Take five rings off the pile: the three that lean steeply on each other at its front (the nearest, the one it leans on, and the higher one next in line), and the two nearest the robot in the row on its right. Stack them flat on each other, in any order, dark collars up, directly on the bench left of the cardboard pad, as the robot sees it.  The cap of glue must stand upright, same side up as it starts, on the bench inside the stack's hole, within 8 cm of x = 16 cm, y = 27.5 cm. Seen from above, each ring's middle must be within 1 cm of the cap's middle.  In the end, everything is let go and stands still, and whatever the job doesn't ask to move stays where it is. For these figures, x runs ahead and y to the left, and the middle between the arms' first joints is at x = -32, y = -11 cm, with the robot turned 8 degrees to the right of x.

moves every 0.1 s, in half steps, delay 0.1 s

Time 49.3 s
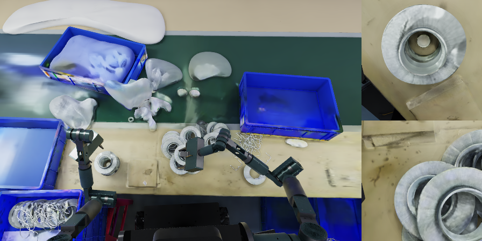C564 R495776331443582504508501600080e610752302 L387774336500600501554499584080e395765280

hold
hold
hold
hold
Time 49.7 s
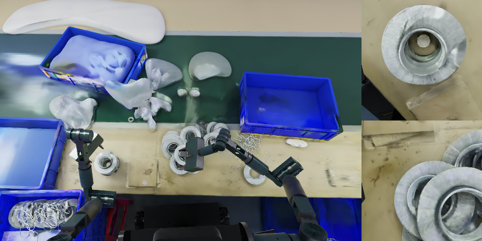C564 R495776331443582504508501600080e610752302 L387774336500600501554499584080e395765280

hold
hold
hold
hold
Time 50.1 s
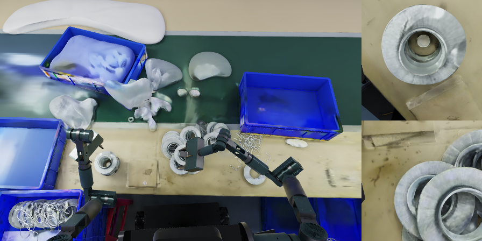C564 R495776331443582504508501600080e610752302 L387774336500600501554499584080e395765280

done
